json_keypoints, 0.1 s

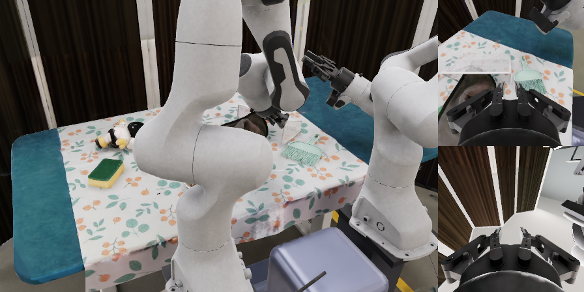R 477 -312 280, 64 63 45, -70 71 1, 44. L 401 -161 111, 27 -57 -78, -90 -44 0, 27. Camera -557 458 747, 77 -33 -54, -40 -92 0
{"right": {"points": [400.6, -387.1, 226.1, 499.5, -334.5, 279.7, 454.6, -289.3, 280.2]}, "left": {"points": [368.0, -93.5, 204.6, 379.8, -171.5, 111.2, 421.7, -151.2, 111.2]}}

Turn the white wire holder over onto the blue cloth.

{"right": {"points": [400.1, -387.7, 226.5, 499.0, -335.0, 279.9, 454.1, -289.8, 280.4]}, "left": {"points": [368.9, -96.8, 202.0, 380.6, -174.9, 108.7, 422.8, -154.5, 108.6]}}
